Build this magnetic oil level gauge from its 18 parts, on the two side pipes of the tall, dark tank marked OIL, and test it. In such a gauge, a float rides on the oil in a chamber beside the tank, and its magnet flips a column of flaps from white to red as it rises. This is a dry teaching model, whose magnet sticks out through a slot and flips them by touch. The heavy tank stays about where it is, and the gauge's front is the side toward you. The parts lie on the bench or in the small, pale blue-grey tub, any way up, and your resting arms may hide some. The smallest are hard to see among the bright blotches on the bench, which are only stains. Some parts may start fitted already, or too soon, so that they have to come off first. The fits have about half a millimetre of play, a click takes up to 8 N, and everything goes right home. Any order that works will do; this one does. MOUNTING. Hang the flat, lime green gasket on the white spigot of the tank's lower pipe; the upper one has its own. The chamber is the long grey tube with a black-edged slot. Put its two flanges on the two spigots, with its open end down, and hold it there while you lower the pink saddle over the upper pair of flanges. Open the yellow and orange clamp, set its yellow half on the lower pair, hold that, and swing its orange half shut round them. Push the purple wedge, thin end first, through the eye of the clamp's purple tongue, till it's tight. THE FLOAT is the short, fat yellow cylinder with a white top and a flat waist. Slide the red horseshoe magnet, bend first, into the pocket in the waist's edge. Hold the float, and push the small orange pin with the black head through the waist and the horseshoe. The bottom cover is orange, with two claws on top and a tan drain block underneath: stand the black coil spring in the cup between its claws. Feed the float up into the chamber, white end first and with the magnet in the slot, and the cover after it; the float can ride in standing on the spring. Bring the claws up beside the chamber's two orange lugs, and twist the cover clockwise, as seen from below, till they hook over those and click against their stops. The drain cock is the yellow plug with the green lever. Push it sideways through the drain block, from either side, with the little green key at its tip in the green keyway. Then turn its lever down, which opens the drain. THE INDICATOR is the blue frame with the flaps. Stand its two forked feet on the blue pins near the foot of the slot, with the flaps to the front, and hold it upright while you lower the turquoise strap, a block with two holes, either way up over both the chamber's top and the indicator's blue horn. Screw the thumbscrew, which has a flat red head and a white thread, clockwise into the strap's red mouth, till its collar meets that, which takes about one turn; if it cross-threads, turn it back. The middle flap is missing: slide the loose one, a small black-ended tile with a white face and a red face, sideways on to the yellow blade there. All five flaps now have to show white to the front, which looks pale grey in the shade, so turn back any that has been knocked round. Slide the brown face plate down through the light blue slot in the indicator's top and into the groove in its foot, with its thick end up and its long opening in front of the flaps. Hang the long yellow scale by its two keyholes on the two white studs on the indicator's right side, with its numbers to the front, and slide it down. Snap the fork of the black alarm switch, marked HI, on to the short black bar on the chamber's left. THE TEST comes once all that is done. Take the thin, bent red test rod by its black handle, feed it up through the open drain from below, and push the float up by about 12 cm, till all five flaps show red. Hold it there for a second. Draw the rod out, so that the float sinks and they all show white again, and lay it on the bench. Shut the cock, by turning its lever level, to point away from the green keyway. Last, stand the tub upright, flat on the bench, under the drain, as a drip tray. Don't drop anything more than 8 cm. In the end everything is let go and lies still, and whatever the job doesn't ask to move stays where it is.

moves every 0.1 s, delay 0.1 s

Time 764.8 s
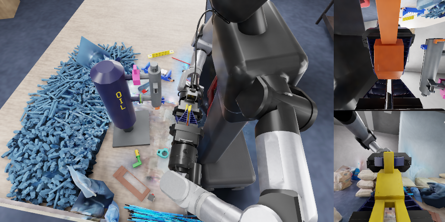C558 R515661329488466407401493516024e546657455 L520650347515510598401494515010e549604248

R501509508
R500508507
R500506506
R500505506
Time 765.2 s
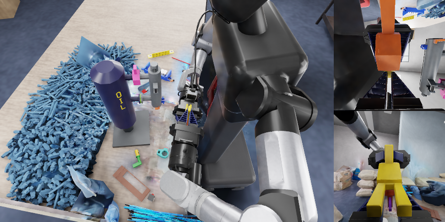C558 R516663331488466407401493515024e547657456 L520650347515510598401494515010e549604248

R500505506
R500504506
R500504506
R500503505
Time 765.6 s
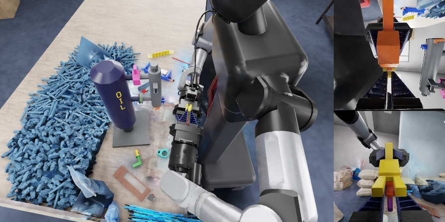C558 R516664333488466407401493515024e547656457 L520650347515510598401494516010e549604248

R500502502
hold
hold
hold
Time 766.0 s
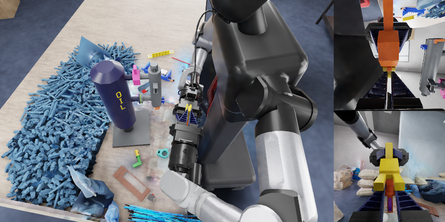C558 R516665334488466407401493515024e548656458 L520650347515510598401494515010e549604248

R499501501500500500514
R499501501500500500510
R500500500500500500505
hold
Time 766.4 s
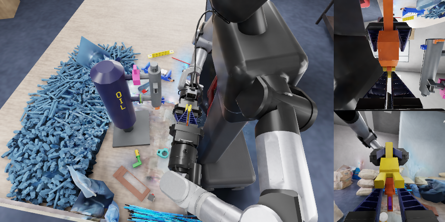C558 R516665334488467407401493515035e548656458 L519650347515510598401494515010e549604248

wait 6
R501504510 L497496491501499499490
R503507521 L494492481502498499490
R496511527504498499489 L481493479502495498490
R490510526508496498489 L470493483502494497490
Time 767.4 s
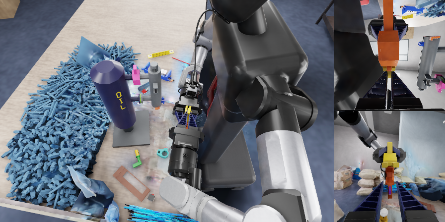C558 R516668341488468406401494514030e547653462 L516647341512507599401495512010e550603248

R491505518506497499494 L476495489501495498490
R485504515505497500500 L475496493501496499490
R477505518506496499500 L470496495501497498490
R471507521507496500500 L465494495501496498490
